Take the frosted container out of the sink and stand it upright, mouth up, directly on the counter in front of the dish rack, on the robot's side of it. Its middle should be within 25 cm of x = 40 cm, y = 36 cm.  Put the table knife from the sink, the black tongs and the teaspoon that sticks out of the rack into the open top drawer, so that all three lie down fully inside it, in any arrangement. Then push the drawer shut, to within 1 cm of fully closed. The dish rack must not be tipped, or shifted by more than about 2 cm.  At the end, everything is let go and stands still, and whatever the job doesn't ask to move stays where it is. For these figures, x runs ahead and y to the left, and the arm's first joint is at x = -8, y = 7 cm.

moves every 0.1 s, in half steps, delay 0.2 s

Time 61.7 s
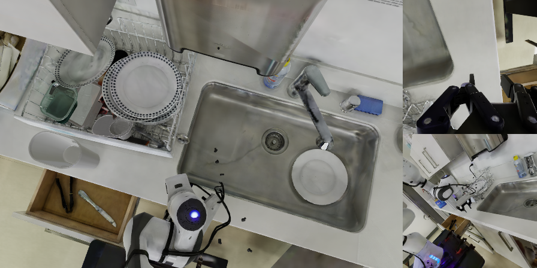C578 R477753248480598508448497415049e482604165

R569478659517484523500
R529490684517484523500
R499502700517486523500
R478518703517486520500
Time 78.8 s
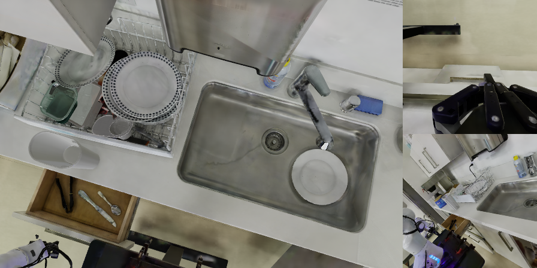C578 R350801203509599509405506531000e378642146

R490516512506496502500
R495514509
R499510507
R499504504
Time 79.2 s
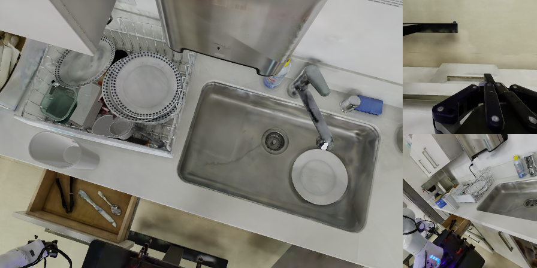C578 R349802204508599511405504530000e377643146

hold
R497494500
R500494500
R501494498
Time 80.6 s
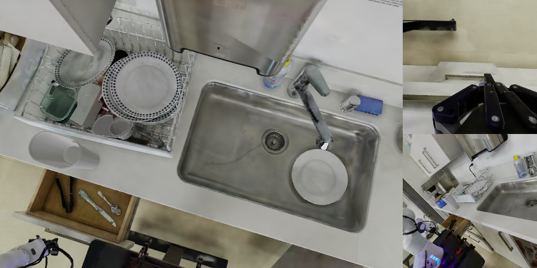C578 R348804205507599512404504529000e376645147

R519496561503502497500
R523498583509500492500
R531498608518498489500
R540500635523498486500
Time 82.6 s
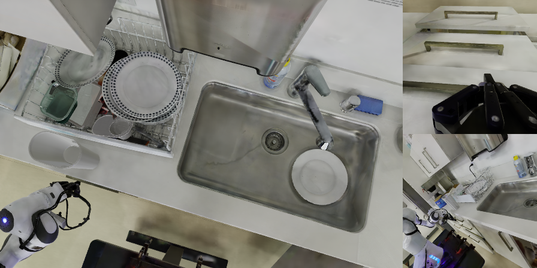C578 R368803264521592534406510532000e374664164

R499504523
R499504520
R499504520504498495500
R500504518504498495500
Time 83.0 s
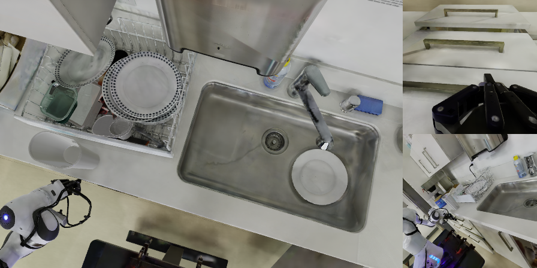C578 R368803265521592534406510532000e374664165

R500504518504498495500
R500502518
R501502517
R502500513
R502498510
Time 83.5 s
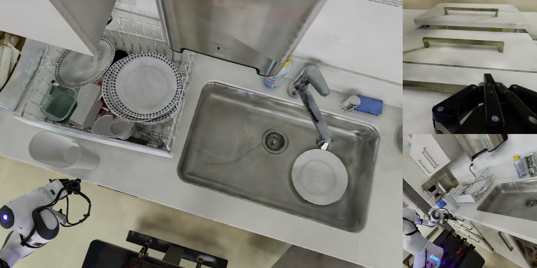C578 R368803266522591535405511531000e374665165

R502498507
hold
hold
R502496501
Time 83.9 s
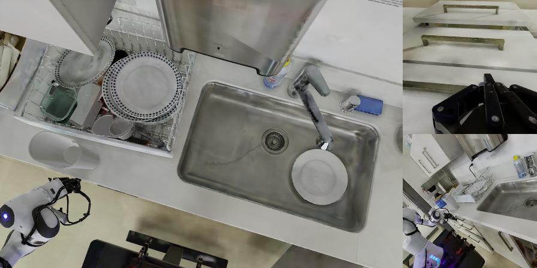C578 R368804267523591535406511531000e374666166

R502496501
R502496501
R502496501
R502496501
R502496501
R502496501
hold
R497494485
R492490467
R484478439499500502500
R479470408496498502500
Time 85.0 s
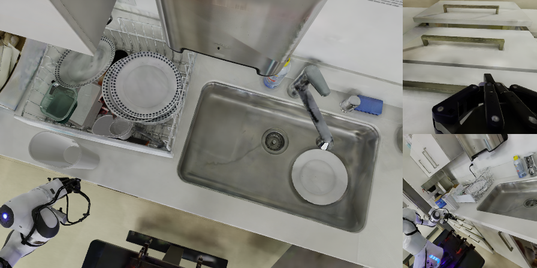C578 R368803267523591536406511531000e374666165

R486436393486494507523
R496404385475490513523
R509366392466484518540
R518338399459478523534
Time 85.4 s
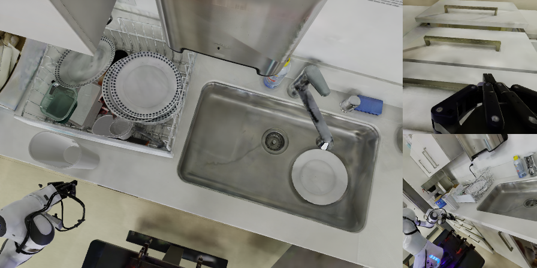C578 R365798262523590537405512530009e374661159

R517340404455476525540
R514352404455476525531
R507384409460480521528
R501412416469482518519
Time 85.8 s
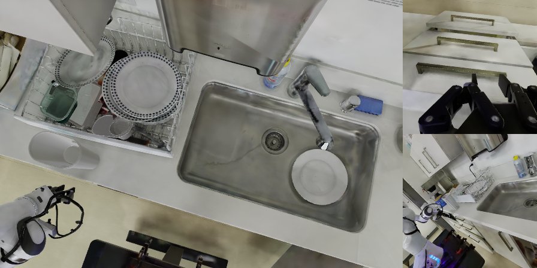C578 R368778256515595528403509522047e382638160

R493448425478484513509
R488476437484486510500
R488494447488488505500
R485500456490490505500
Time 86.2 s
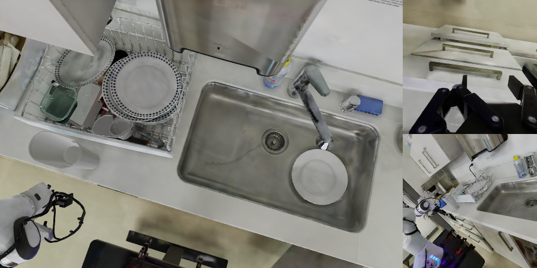C578 R370764251507598518402504517071e394622162

R484502460490490505500
R481500460490490505500
R482498466492492506500
R488494477495496506500
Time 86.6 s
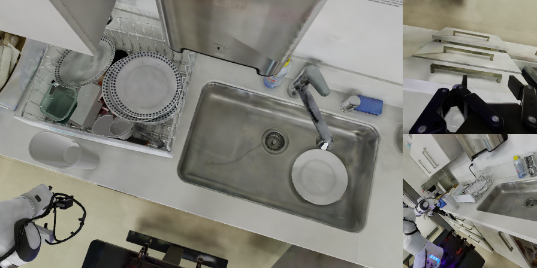C578 R371765249507598516401505515071e396620161

R494494489
R500496497
hold
R500504503
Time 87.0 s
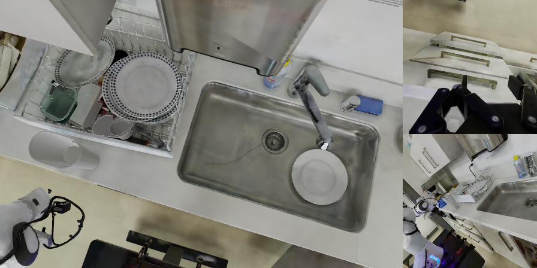C578 R369764245504599513401503512071e398618161

R500504503
R499506502
R499504502
R500504503
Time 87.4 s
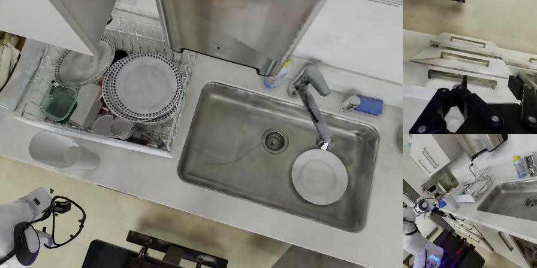C578 R369764245504599513401502512071e399617162

R500504506
R500504506
R500504506
R500504506
R500504506
R499502504
R498500506
R496500505
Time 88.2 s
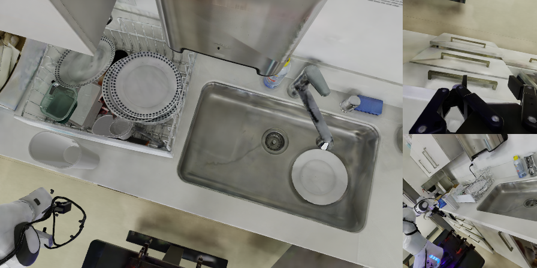C578 R369764244504599513401502513071e398618162

R496498505
R497498503
hold
hold
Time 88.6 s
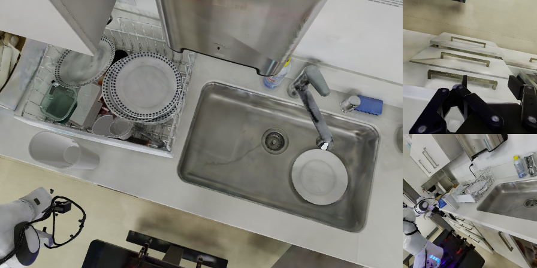C578 R369764245504599513401502512071e398618162

hold
hold
hold
hold
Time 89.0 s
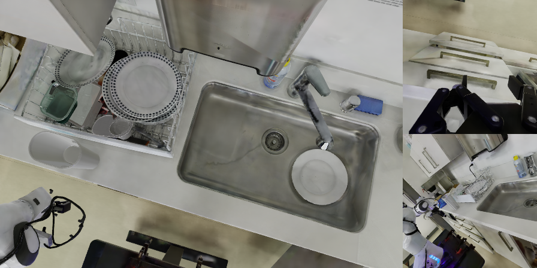C578 R368764245504599513401502512071e398618162

done
